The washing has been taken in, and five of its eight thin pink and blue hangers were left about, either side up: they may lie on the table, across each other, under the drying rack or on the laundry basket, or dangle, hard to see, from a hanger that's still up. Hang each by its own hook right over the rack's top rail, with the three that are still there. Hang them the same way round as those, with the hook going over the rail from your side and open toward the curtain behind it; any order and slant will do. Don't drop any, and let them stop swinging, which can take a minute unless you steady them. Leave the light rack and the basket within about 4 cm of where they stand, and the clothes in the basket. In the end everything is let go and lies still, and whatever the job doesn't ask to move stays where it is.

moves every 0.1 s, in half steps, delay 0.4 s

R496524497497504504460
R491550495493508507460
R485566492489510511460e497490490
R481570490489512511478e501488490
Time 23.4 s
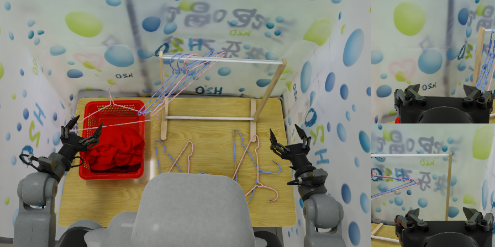C567 R580747351483528594598500518090e589741189 L417746358533529590594497467089e388751209

R478576489487510510490
R476574489487510512491
R483572490487512512493
R482574488488512514500e496506501
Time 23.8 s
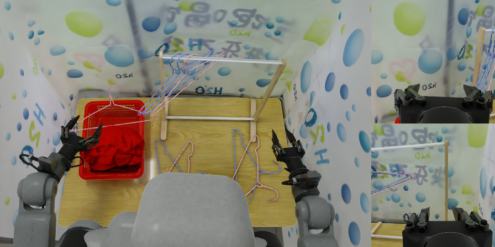C567 R579756350488532594599506511044e587741188 L417746358533529590594497467089e388751209

R487544494493508509500e508494501
R485548492491508507494
R483562490489510508494
R478572489487512512500
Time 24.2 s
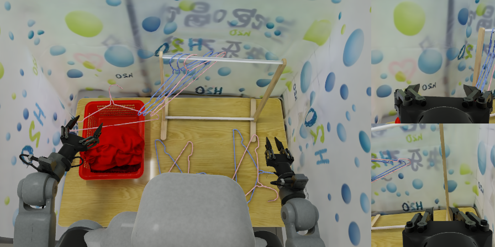C567 R575771348493539592599515502032e585742187 L417746358533529590594497467089e388751209

R487546492493508507500
R487544494493508507500e501506508
R487560490489512510500e500512512
R476572489485512512500
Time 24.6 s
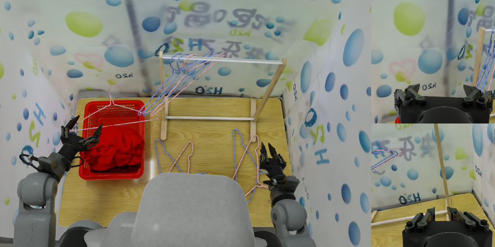C567 R572782346497545589598520493027e585743188 L417746358533529590594497467089e388751209

R485542494491508507500
R483540496493508507500
R483558490489512510500e487522512
R476572487487512512500e484526514
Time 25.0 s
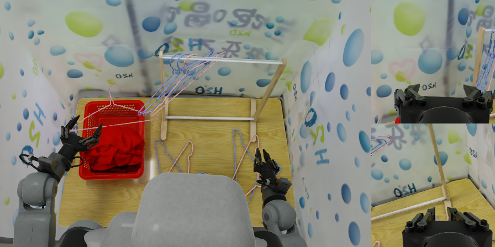C567 R570793344501552586595525484026e583746189 L417746358533529590594497467089e388751209

R483544494493506507500
R485544494491508507500
R483556492489512508500
R477560491489512510500
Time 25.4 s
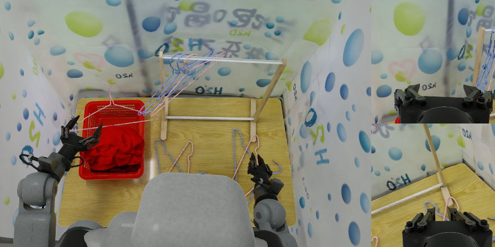C567 R567804343504558581592529475026e579751191 L417746358533529590594497467089e388751209

R481544494493508507500
R485534496495506505500
R489532495494506503500
R489528495497506504500
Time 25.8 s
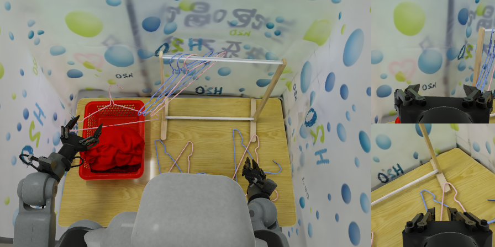C567 R564815341506564577589532467026e574755193 L417746358533529590594497467089e388751209

R492522497497504504500
R494520497496504503500
R494516499
R492516497498502502500e499504504
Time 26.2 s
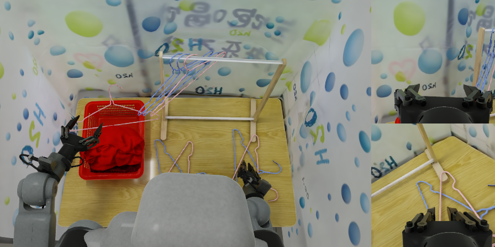C567 R561822340507567574586533461026e570759194 L417746358533529590594497467089e388751209

R494516497496504503500
R496514499
R494510501
R498506498
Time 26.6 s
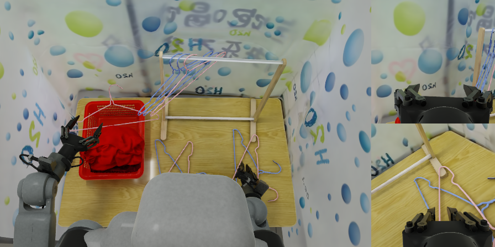C567 R560826339508569572585534459026e568760195 L417746358533529590594497467089e388751209

hold
hold
hold
R500512512
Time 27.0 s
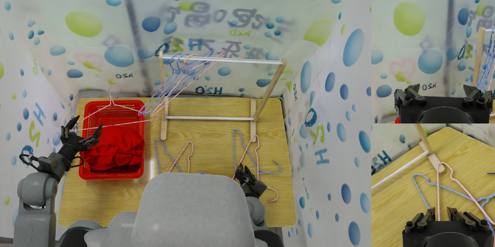C567 R559828339509570571584534457026e567761196 L417746358533529590594497467089e388751209

R499524522498502502500
R499522526
R499516522498502500500
R498514516
R497508510
R501508508498500500492
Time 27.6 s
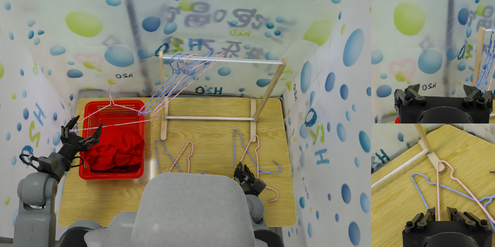C567 R559831341509570571583534456026e567763198 L417746358533529590594497467089e388751209

R501508510500500500492
R502508514500500500494
R500512512
R502508512
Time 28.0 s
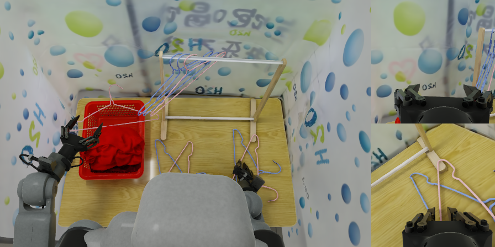C567 R559833344509571570583534455026e566765201 L417746358533529590594497467089e388751209

R501504506500500502482
R498500502500500502482
R502500500500500500491
hold
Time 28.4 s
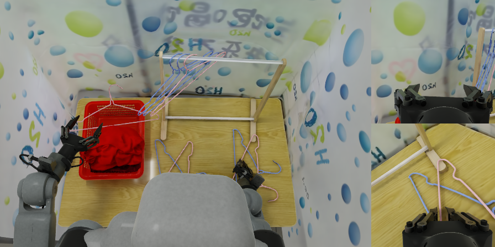C567 R559835346509571570583533455018e566767204 L417746358533529590594497467089e388751209

hold
hold
hold
hold
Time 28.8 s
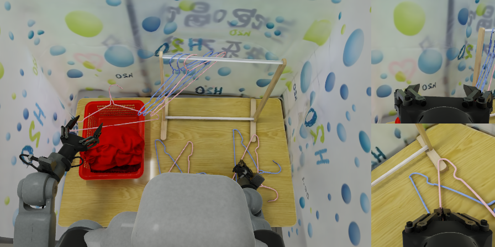C567 R559836346508571570583534455004e566767204 L417746358533529590594497467089e388751209

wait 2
R500480500
R500462500
R499450506504500499497 Le469466492
R499450506504498499497 Le460454489
R485454512510486499497e542482494 L500506498
R477454521520478495496e553474491
R469456522521472493496 Le463454493
R463452523521470493497 Le455442492
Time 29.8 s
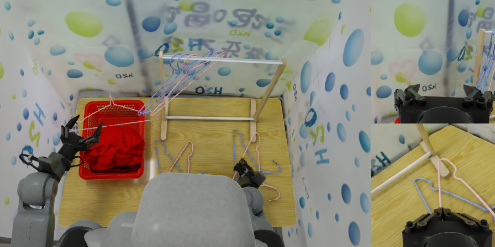C567 R559829347508571570583534456004e567766203 L417746359533528590594497467089e385748208

R461448527521468491496 L500504498
R459448526519468491496e527490506
R476468515511482494496e498502500 Le469458496
R480466517511484494496 Le463450497
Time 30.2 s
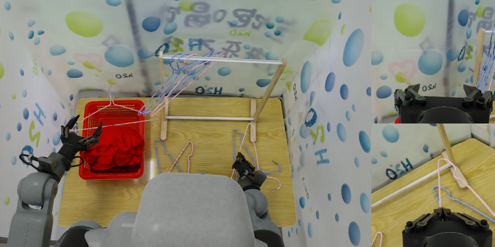C567 R553819351497560580590537475004e575762202 L417746358533528590594497467089e382743207

R465456525517474494496
R464448529523470491496e526494517
R467456523523470491496e518498516 Le476466499
R470460520521472493497 Le472460500
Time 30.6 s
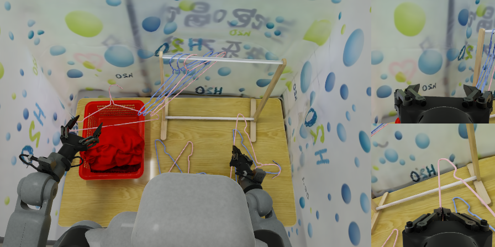C567 R547811355485551584594534496004e581760203 L417746358533528590594497467089e378738206

R474462520521472491496
R474464518523472491496
R474468514523472491496e511506523
R473474512523472489496e501512520 L516502496507504505460e484470498
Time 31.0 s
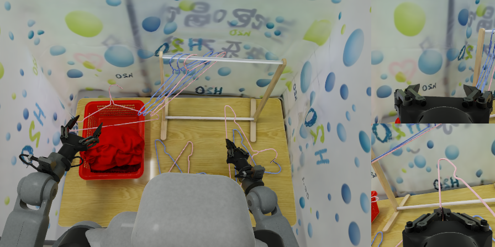C567 R538801359468539586594528522004e586758206 L417746358533528590594497467089e375734206

R478470515525474491496 L529506492512508513460e487468494
R477474511523474491496 L552516483515514518465
R479478507523474489496e502512528 L562514480521516519484
R476480505524474487496e490520528 L567516475521518521492
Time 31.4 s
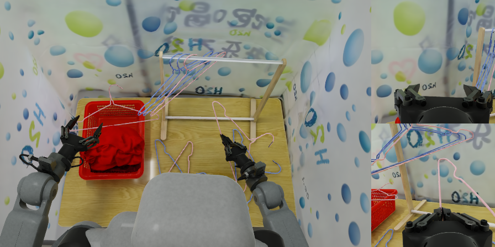C567 R532794362452528583588516546004e592757211 L417746358533528590594498466084e374732206

R479480509525476489496 L567518473521518521500
R478482505525476489496 L567516473521518521495
R476486501524476487496e488522534 L565518473519516524500
R476490499524476485496e478528531 L565516473521516523495
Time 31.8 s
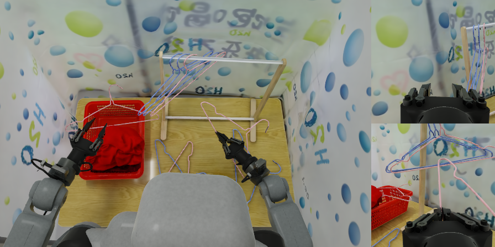C567 R526789362437518576577500564004e593759217 L426748356538520590589518459044e372727205

R476484505527478488496 L567514471521518521500
R476484503526478486496 L565514469519518522500
R472488500524478483496e480522535 L563514471521516521500
R471488496524478481496e471526528 L563512470521516521500
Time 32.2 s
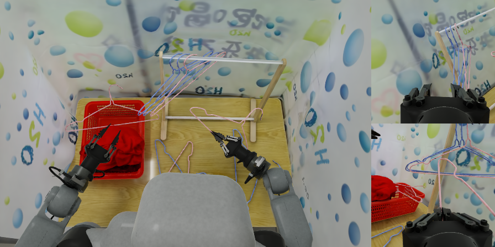C567 R521787361425512565562480576004e593762223 L439751351545513588578542454039e371725205

R470480502526482482496 L562514466519518524500
R468480500525484478496 L562512466521518523500
R463480493523484477496e481516521 L562510466521516523500e499514510
R462474491523484475496e472520516 L561516470521516523500e502518514
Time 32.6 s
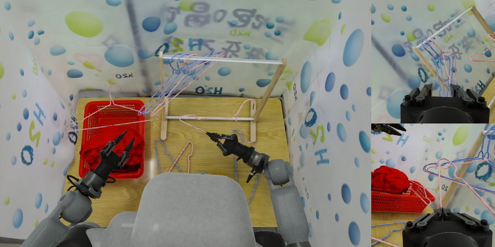C567 R516786360417512554546462580004e591765229 L450753346553508585565561454037e369725207

R461466495523488475496 L559514474521516521500
R461462493523490473496 L556522482519516524500
R462460487520490471496 L555526487521514523500
R472456484518494471496e481512507 L548528498519512522500
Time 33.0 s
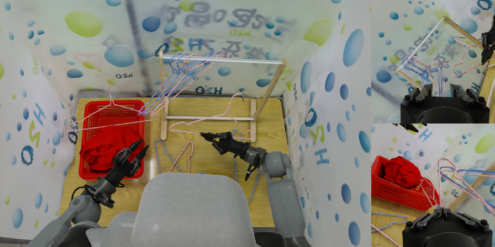C567 R510784358412519544525440576004e588768234 L464756339563505578543581460037e368728211

R480458483515496474496e474516503 L539528505515510518500
R480456488512498482496 L531522506512510517500
R487472494509498491496 L516514502505506507500
R495478493507498493496 L509510505504502503500
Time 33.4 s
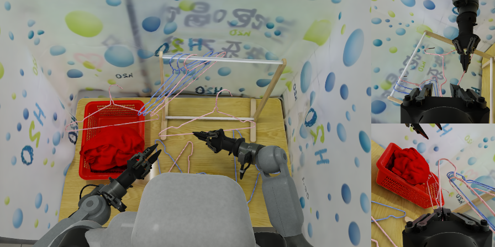C567 R504779356415533542506427568004e587769236 L476760336570505572523593471037e368734216

R501482490505500491496e481510496 L511512507505504507500
R500480488505500491496e477512497 L511512509505504507500
R497476492503502496496 L509508507505504505500
R497482494503502494496 L509510505503504504500
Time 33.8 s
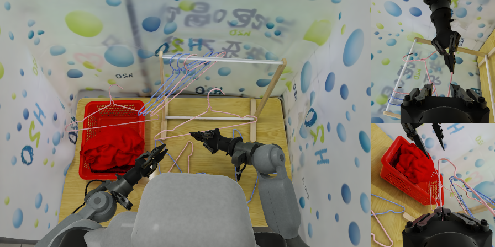C567 R501773354419540543496422563004e584770237 L481764337572506569512597478037e370739221

R499482492505500493496 L508510503503504506500
R499482492505500493496 L508510503503502506500
R499488494 L506508503
R497492496 L504506499
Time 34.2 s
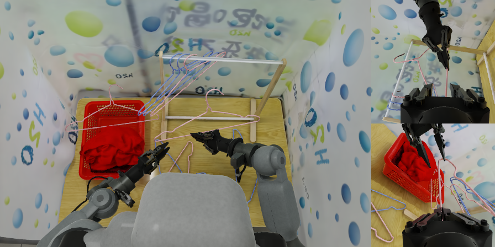C567 R502771352422544545491422562004e582771237 L482765340573507567507598482037e370742223

L502504498
L501502496
L501502496
L501502496
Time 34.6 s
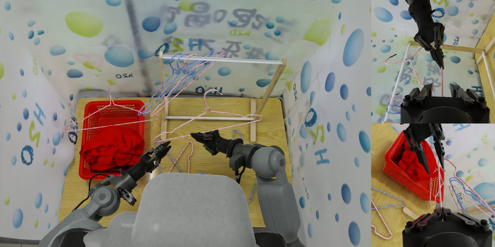C567 R502768351424546546489421560004e583771237 L484766341574508567504599484037e371744225

L501502496
L501502496
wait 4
L510502513500504500500
L519504522
L516502528500502502500
L515502520
L510500517
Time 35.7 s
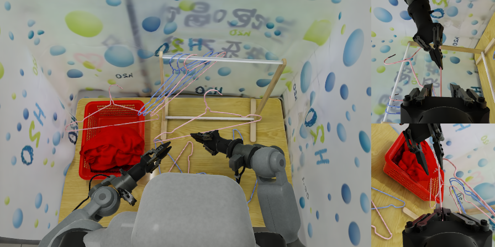C567 R502768351424546546489421560004e583771237 L484767341575508566504599483037e371745225

L512502513
L510502513
L510500513
L510502513
